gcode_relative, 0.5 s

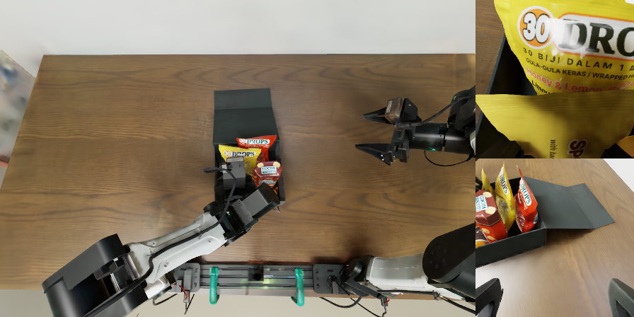R 326 -240 253, 33 78 -52, 94 -35 8, 74. L 266 60 92, 77 8 -64, 12 -99 2, 41. Camera 68 38 792, 33 2 -94, 1 -100 -2

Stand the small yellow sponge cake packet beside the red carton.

T1 G91 G1 X0.0 Y0.0 Z0.0 A0.0 B0.0 C0.0 S73.5
T2 G91 G1 X1.6 Y-0.2 Z-9.9 A-0.3 B-0.1 C0.0 S40.2
